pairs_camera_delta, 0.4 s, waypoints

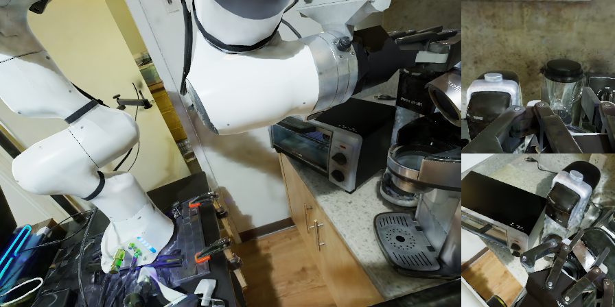R 288 -156 294, 95 -30 10, 24 48 -84, 39. Camera 588, -28 -80 -54

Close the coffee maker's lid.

position x=+41 y=+36 z=+14 rotation rx=+0.4 ry=-0.1 rz=+1.8 grip=+1
